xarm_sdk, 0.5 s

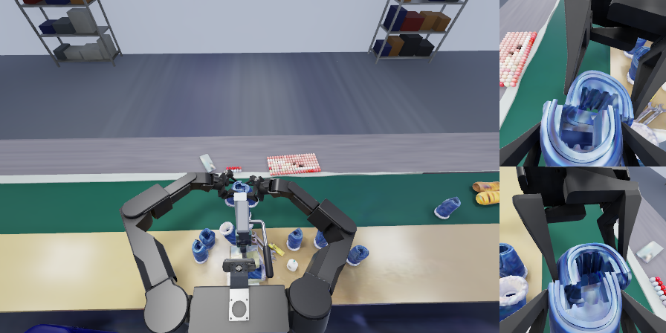R 514 -20 304, 25 87 -43, 97 -20 15, 59. L 529 18 297, 11 -85 -51, -99 -12 -3, 66. Camera -115 -26 1227, 64 -2 -77, -3 -100 0
right.set_servo_cartesian([513.6, -20.1, 303.9, 160.8, -62.9, 95.5])
right.set_gripper_position(500)
left.set_servo_cartesian([528.6, 18.1, 297.5, -177.1, -59.1, -85.8])
left.set_gripper_position(559)

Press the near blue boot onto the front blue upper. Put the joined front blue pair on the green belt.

right.set_servo_cartesian([511.0, -21.1, 305.7, 159.9, -63.1, 96.1])
right.set_gripper_position(158)
left.set_servo_cartesian([527.1, 19.3, 301.6, -177.1, -58.9, -85.7])
left.set_gripper_position(216)
